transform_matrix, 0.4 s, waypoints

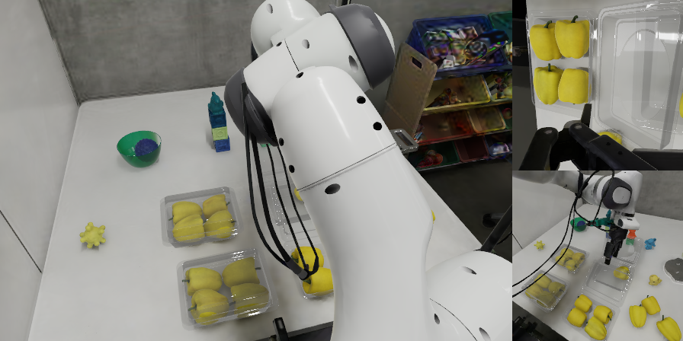R 586 -135 210, -38 6 -92, 92 -1 -38, 87. Camera -112 214 860, 73 -19 -66, -26 -97 0
matrix: 0.035 0.924 -0.380 0.586 0.998 -0.013 0.060 -0.135 0.050 -0.382 -0.923 0.210; gripper: 0.087

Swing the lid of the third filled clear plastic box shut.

matrix: 0.046 0.875 -0.483 0.614 0.999 -0.041 0.021 -0.135 -0.001 -0.483 -0.876 0.199
